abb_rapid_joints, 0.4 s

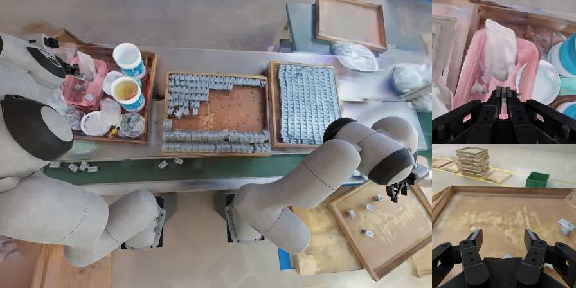R joints -41 55 -42 -94 -41 137 73, 33 -957 112, -78 -38 -51, -44 90 0, 58. L joints 34 20 -8 -118 -24 155 -3, 599 514 175, 38 -5 -92, 9 -99 9, 6. Camera 82 0 960, 24 -11 -96, -3 -99 10
T_ROB_R: MoveAbsJ [-41.3,54.8,-41.6,-93.5,-40.7,136.5,72.8], vmax, fine, tool0;
T_ROB_R: g_MoveTo 58.2;
T_ROB_L: MoveAbsJ [34.2,19.5,-7.5,-118.3,-24.1,154.6,-3.3], vmax, fine, tool0;
T_ROB_L: g_MoveTo 6.1;

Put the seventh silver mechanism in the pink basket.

T_ROB_R: g_MoveTo 57.8;
T_ROB_L: MoveAbsJ [34.2,20.3,-7.7,-117.9,-24.1,155.1,-3.2], vmax, fine, tool0;
T_ROB_L: g_MoveTo 0.0;
